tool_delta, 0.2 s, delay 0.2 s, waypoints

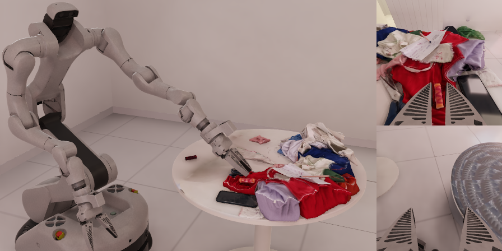R -340 1039 1468, 39 86 -31, -58 -3 -81, 119. L 235 762 1561, 68 65 -33, -43 -1 -90, 31. Base. Camera 836, 0 34 94, 100 0 0

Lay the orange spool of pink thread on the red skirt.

R500500500500500500499 L502501433500500500501 B499500501
